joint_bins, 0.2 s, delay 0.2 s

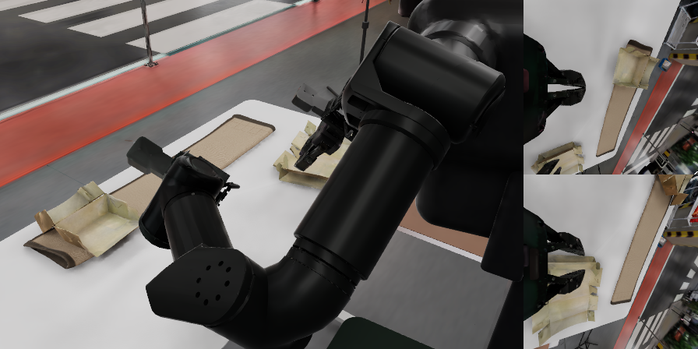R joints -17 -60 50 -132 -87 36 -75, 374 -238 83, 61 -18 -77, 11 -94 31, 37. L joints -21 54 -36 -116 108 31 46, 461 137 111, 53 -35 -77, -2 -91 41, 0. Camera -95 757 737, 43 -73 -54, -86 -51 0

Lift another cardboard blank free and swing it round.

135 129 133 139 146 121 142 97 128 128 128 128 128 128 128 0
